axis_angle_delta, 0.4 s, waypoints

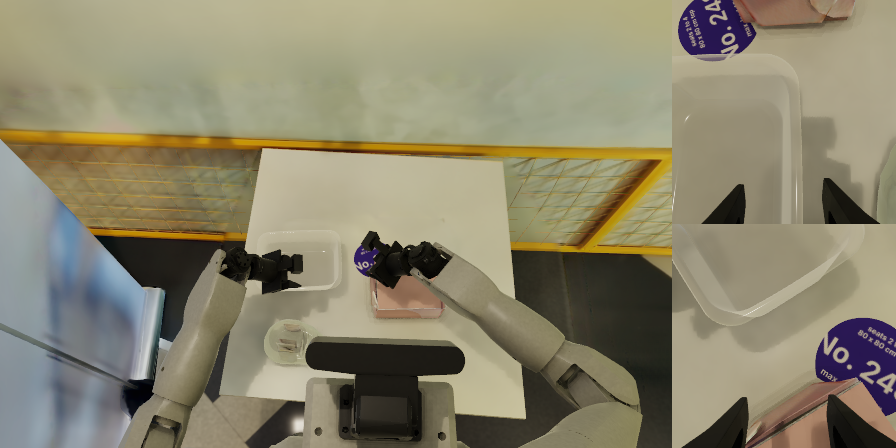R 531 -23 161, 25 54 -80, 87 -49 -6, 41. L 500 178 148, 13 -64 -76, -99 -8 -11, 40. Camera 10 39 1391, 46 3 -89, 3 -100 -2

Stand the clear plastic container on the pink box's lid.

right position: 12.9 11.6 -3.5; rotation: -0.27 0.34 0.90 11.8; gripper: 4.2
left position: 0.0 -0.1 -1.2; rotation: -0.28 -0.44 -0.86 0.4; gripper: 4.0
